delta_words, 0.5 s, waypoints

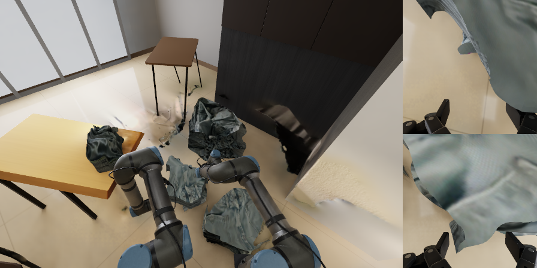R 76 1381 818, -25 97 -8, -67 -11 74, 88. L -280 1368 655, 2 96 29, 85 14 -51, 88. Camera 1515, 2 72 70, 100 -3 0

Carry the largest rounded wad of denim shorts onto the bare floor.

R right 1 near 3 tipaway 0 L right 0 ccw 1
